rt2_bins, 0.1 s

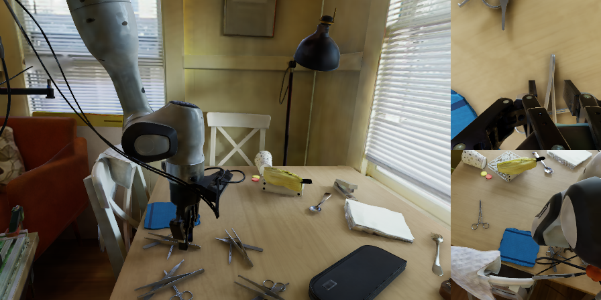R 448 15 17, 0 0 -100, -64 -77 0, 31. Camera 252 -579 432, 43 86 -27, 90 -44 3

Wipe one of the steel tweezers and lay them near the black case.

0 128 128 127 128 128 128 161
